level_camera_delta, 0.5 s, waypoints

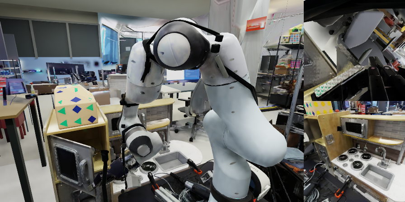R -246 520 558, -81 53 -25, -19 -64 -74, 0. Camera 769, 0 26 97, 100 0 0

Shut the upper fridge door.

R520510583472546490499
